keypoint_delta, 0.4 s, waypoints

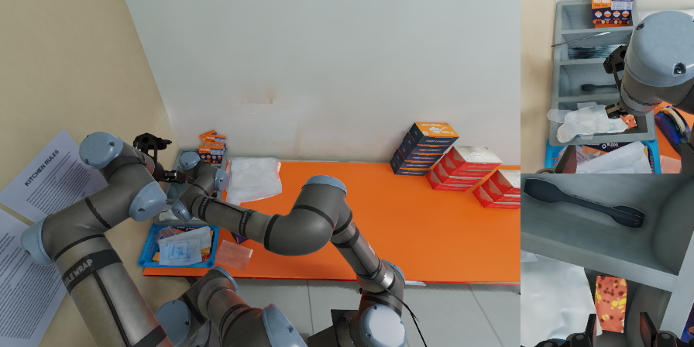R -258 871 557, 0 100 0, 96 0 30, 42. L -305 567 460, 4 89 46, 100 -2 -4, 88. Camera 975, 0 75 66, 100 0 0

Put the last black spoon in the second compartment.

R643499556497499494503499504 L500500500504500500495500500
